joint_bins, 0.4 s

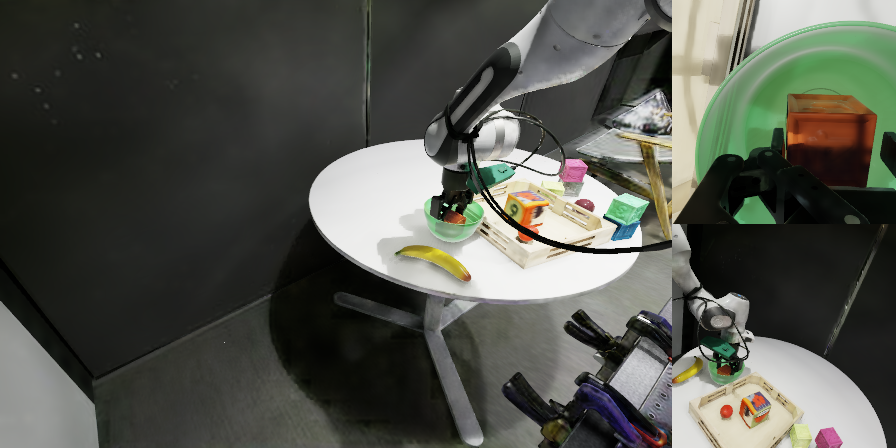R joints 7 45 -19 -103 23 143 -24, 631 -129 40, 0 0 -100, 3 100 0, 74. Camera 198 525 542, 69 -46 -56, -57 -82 -4

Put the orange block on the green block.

128 127 128 127 128 128 127 86
